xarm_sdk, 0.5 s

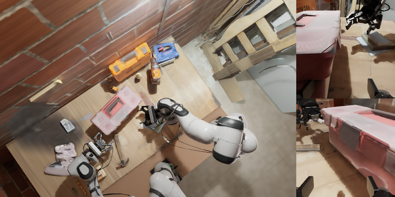R 461 168 92, 39 82 -42, 90 -43 0, 90. L 480 420 95, 9 -91 -40, -99 -11 2, 89. Camera 449 85 1373, 6 -5 -100, -61 -79 0
right.set_servo_cartesian([460.9, 167.6, 91.6, 179.8, -65.2, 64.5])
right.set_gripper_position(849)
left.set_servo_cartesian([480.2, 419.7, 94.6, 176.9, -66.2, -81.1])
left.set_gripper_position(847)

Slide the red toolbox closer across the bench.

right.set_servo_cartesian([482.3, 78.5, 90.4, 180.9, -65.8, 61.1])
right.set_gripper_position(848)
left.set_servo_cartesian([471.8, 421.4, 71.1, 177.0, -66.4, -81.4])
left.set_gripper_position(849)
